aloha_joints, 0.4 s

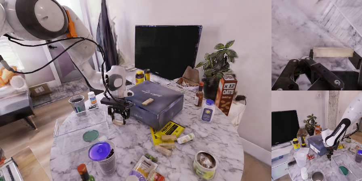R joints 12 48 -1 -103 -2 136 -6, 556 95 12, -25 -9 -96, -30 95 -1, 75. Camera 151 -423 575, 66 58 -47, 63 -77 -7
[0.205, 0.833, -0.024, -1.789, -0.033, 2.377, -0.099, 0.86]

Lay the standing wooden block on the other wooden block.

[0.199, 0.807, -0.020, -1.813, -0.034, 2.382, -0.110, 0.68]
